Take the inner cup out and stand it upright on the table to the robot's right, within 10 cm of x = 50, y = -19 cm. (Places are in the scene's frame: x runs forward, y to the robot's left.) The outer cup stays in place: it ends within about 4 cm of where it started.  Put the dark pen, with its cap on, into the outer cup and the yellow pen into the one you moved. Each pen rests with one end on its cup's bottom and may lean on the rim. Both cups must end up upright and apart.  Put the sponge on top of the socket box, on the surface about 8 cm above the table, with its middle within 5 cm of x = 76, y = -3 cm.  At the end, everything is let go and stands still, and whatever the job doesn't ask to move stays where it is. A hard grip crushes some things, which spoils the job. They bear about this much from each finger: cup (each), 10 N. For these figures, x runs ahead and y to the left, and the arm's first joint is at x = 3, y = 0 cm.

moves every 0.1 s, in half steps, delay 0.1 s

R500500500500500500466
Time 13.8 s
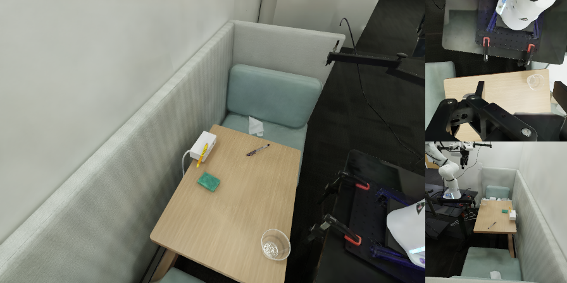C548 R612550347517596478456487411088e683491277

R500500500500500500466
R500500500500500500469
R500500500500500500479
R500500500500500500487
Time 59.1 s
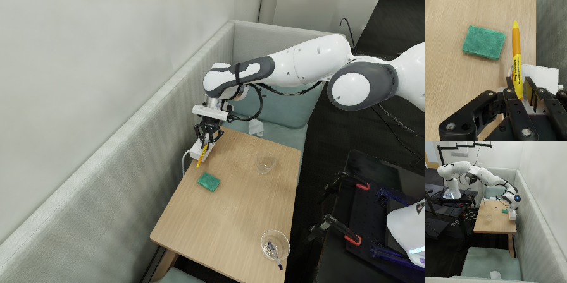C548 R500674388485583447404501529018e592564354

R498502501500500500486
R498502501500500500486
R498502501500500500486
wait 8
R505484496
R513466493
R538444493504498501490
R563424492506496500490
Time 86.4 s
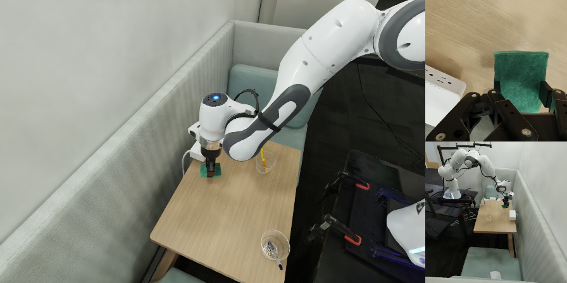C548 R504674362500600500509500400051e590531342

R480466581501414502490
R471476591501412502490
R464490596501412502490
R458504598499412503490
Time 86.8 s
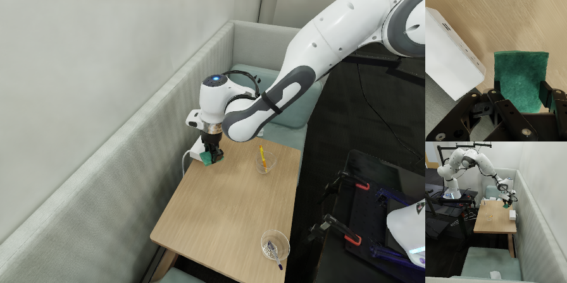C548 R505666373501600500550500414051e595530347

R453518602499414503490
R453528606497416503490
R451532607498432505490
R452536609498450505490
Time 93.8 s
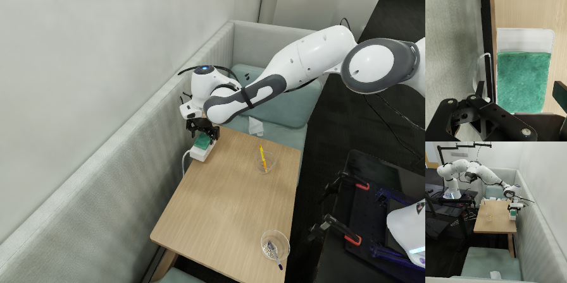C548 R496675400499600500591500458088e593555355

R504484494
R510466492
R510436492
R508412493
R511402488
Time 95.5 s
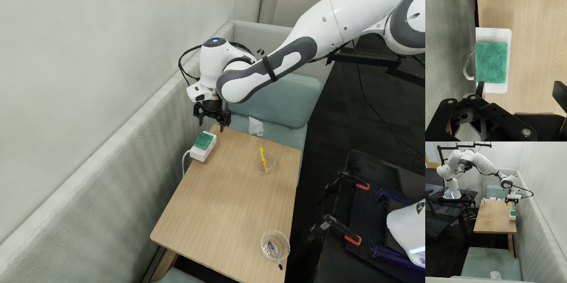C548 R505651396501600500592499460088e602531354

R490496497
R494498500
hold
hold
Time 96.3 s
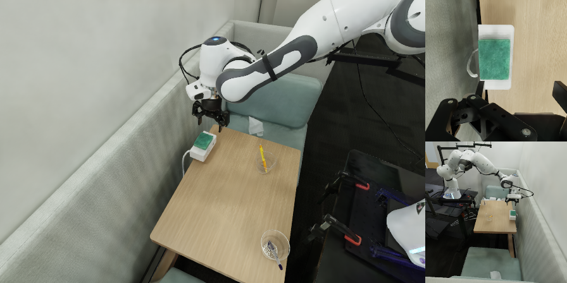C548 R503650395499600499591500458088e602531354

hold
hold
hold
hold
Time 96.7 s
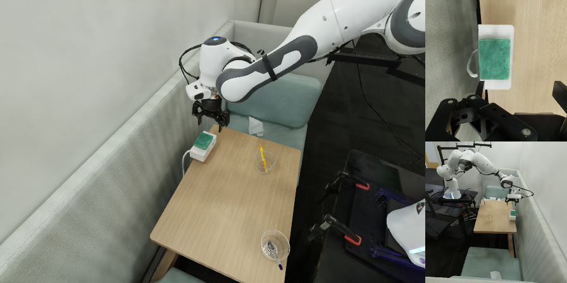C548 R503650395499600499591500458088e602531354

hold
hold
hold
hold
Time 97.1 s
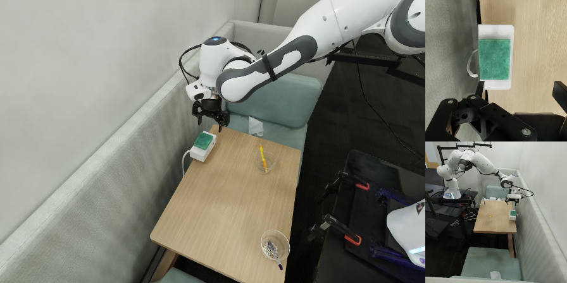C548 R503650395499600499591500458088e602531354

done
